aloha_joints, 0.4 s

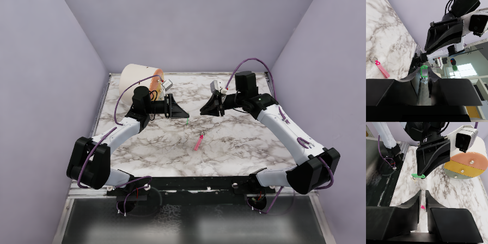R joints 22 79 73 -30 -64 -40, 260 -44 287, -2 96 -26, 99 5 10, 12. L joints -22 84 49 31 66 -63, 257 27 267, 5 -100 -3, -41 -5 91, 20. Camera -113 44 852, 49 -1 -87, -1 -100 0
[-0.391, 1.463, 0.862, 0.549, 1.146, -1.097, 0.22, 0.393, 1.379, 1.275, -0.530, -1.110, -0.698, 0.14]

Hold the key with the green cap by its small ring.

[-0.412, 1.304, 0.913, 0.366, 1.024, -0.739, 0.09, 0.415, 1.557, 1.642, -1.106, -1.180, -0.976, 0.14]
